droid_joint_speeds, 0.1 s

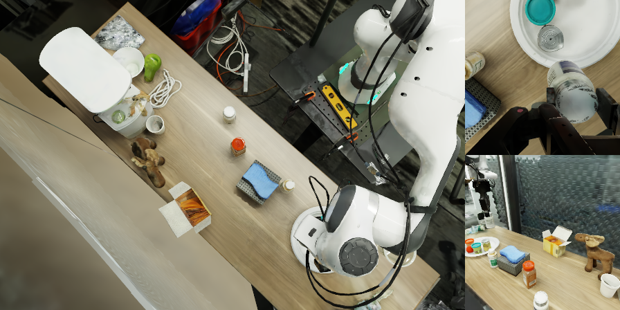R joints 31 14 -3 -107 0 119 58, 542 283 215, -1 -1 -100, 51 86 -1, 39. Camera 677 96 1165, -12 -15 -98, -78 62 0

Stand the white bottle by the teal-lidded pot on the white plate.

[0.08, 0.16, 0.05, 0.04, 0.00, 0.12, 0.13, 1.00]
